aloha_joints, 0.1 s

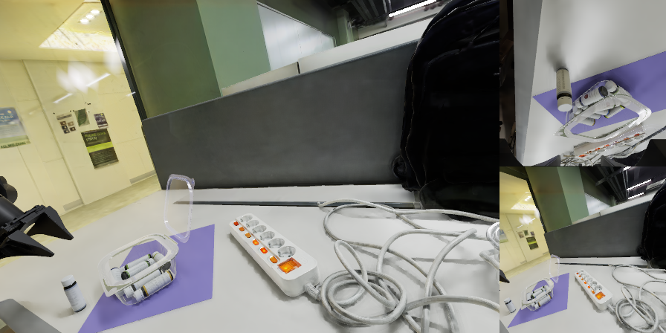R joints 58 140 127 -88 26 -48, 306 287 154, 29 -38 -88, 92 35 16, 46. Camera 148 -328 329, 81 54 -23, 50 -84 -22
[1.007, 2.436, 2.210, -1.528, 0.461, -0.842, 0.62]

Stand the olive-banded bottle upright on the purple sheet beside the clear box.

[0.950, 2.455, 2.285, -1.511, 0.387, -0.690, 0.61]
